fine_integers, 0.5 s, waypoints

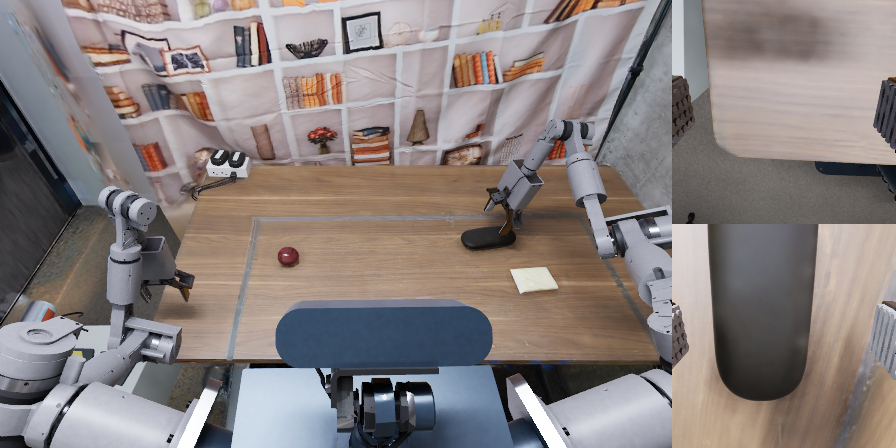R 634 -434 78, 4 12 -99, 98 21 6, 81. L 376 434 97, -2 -1 -100, 3 -100 0, 81. Camera -147 36 917, 68 -1 -73, -1 -100 0
63422,-43445,7769,-19362,-24058,-1808,8060,37625,43377,9653,31363,521,-258,8060

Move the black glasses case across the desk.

62204,-41809,3785,-19838,-23227,-1227,8060,37633,43373,9661,31360,495,-274,8060
